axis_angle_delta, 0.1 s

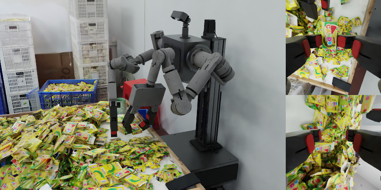R 533 169 87, 16 67 -73, 15 71 69, 106. L 434 303 148, 16 -24 -96, -99 -10 -14, 28. Camera 903 1675 883, -32 -88 -34, -94 34 0

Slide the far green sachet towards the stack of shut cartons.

right position: -0.2 0.3 -0.7; rotation: -0.44 0.87 -0.22 0.6; gripper: 10.6
left position: 0.0 0.0 0.0; gripper: 1.8
